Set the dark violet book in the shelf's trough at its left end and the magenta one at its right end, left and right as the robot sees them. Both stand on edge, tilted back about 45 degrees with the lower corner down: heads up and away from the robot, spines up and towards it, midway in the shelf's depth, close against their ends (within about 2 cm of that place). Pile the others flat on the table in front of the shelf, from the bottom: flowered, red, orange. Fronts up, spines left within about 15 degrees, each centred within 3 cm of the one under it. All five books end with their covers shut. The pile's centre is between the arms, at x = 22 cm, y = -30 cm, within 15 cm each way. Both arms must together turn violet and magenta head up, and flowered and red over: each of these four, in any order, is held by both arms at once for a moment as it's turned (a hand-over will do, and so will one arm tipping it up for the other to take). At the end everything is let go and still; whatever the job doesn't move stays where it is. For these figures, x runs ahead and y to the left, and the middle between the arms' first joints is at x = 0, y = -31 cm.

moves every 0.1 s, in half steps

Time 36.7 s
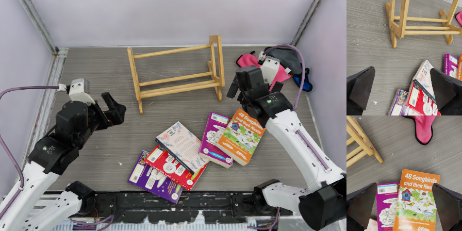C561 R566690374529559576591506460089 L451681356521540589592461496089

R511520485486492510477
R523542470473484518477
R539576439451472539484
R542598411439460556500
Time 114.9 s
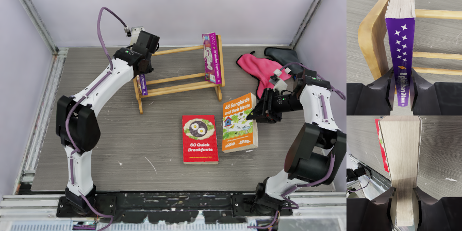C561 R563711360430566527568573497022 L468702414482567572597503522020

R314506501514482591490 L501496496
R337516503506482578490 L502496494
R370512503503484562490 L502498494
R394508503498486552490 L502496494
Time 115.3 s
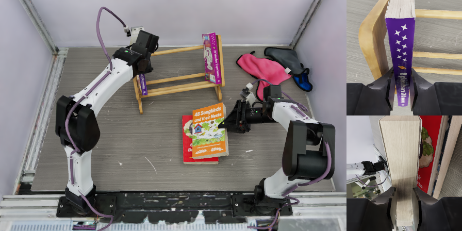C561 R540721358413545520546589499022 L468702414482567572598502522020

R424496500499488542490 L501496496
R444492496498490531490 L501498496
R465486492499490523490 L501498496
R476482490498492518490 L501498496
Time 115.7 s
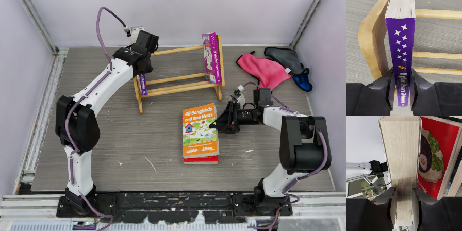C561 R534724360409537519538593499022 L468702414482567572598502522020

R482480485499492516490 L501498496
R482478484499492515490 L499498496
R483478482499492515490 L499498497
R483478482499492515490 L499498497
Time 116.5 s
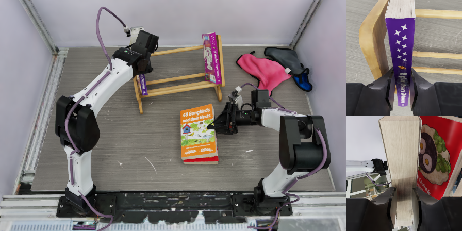C561 R532723358407534517534594499022 L468701413482567572598502522020

R497482495499496508490
R499488497
R500494500
R501496503
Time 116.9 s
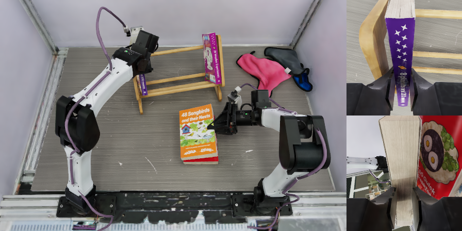C561 R531721357406531515531595499022 L468701413482568572598502522020

R503498503
R503498505
R503498505
R502498507
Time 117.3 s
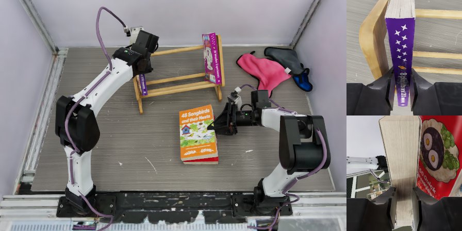C561 R531721357406531515531595498022 L468701413482568572597502522020

R502498507
R502498507
R501498504
hold
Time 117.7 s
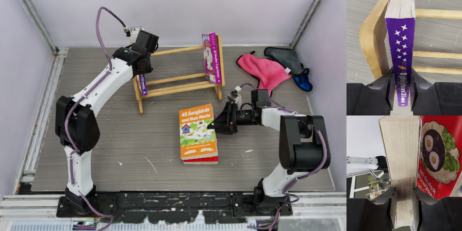C561 R531721358406531515531595499022 L468701413482568571597502522020

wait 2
R503506503 L499500502502500501514
R505512504 L501500503500500500512
R509520503501502498490 L506496496500500500511
R509526503 L508492490
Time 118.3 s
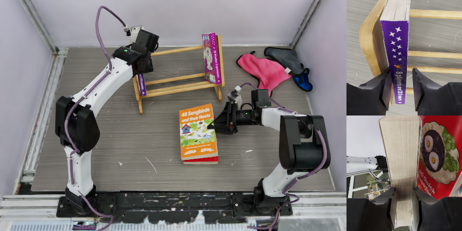C561 R532721358406531515531595501022 L468700413483568572598502522031

R509528503499502489490 L511482474
R508530503497502482490 L513470462
R506530502496504469514 L513458449
R504534501496504456511 L511452441
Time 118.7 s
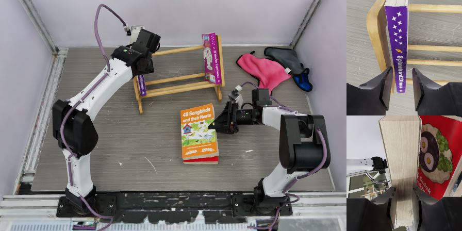C561 R533722358408535516536593501028 L470695408483568572598502521031

R506534500496504450523 L501456429
R509538497497504444513 L489464418
R527542496496506450519 L479476411497496503516
R546548496495506458511 L470494406494496504515
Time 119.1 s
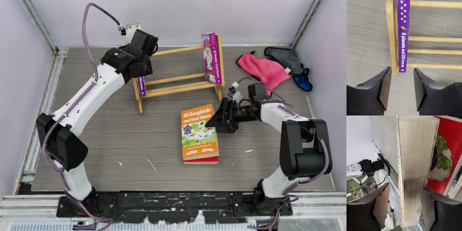C561 R532722359414549516550587502052 L469682396486565575598498520041

R560538497494506466507 L475514424491496508523
R568528497496504473500 L481526443489496507513
R575500496495504477500 L491536470489496507510
R573480489494502481500 L496548486489496509500
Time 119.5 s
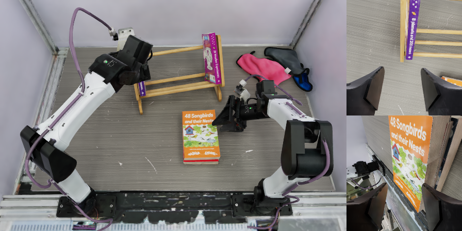C561 R540720360418554519555584502056 L466678387486565575598498521059

R577454473493498483500 L500548494489496509500
R578440454491496484500 L501546496491496508500
R578434444488496485500 L503544499491498508500
R572436435485494487500 L502544501491498508500
